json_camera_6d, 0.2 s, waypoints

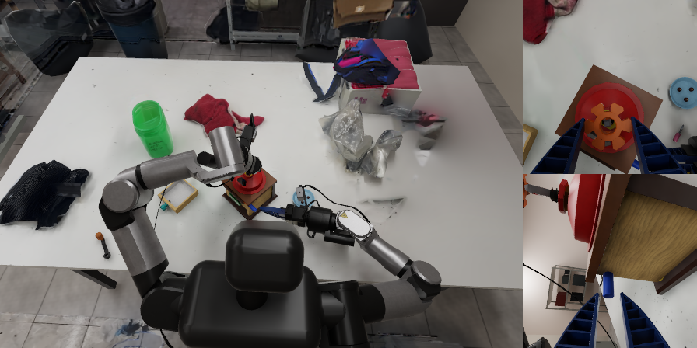R 9 131 1051, -95 -17 27, 19 38 91, 23. L -46 -32 1001, 15 6 99, 96 22 -16, 50. Camera 1051, 0 -55 -83
{"right": {"position": [0.009, 0.131, 1.051], "rotation": [0.251, -0.911, 0.326, 0.191, 0.377, 0.906], "gripper": 0.023}, "left": {"position": [-0.046, -0.032, 1.001], "rotation": [0.230, -0.973, 0.021, 0.962, 0.224, -0.157], "gripper": 0.050}}

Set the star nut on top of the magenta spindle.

{"right": {"position": [0.009, 0.131, 1.051], "rotation": [0.252, -0.911, 0.326, 0.191, 0.378, 0.906], "gripper": 0.023}, "left": {"position": [-0.047, -0.030, 1.004], "rotation": [0.227, -0.974, 0.018, 0.962, 0.221, -0.157], "gripper": 0.008}}
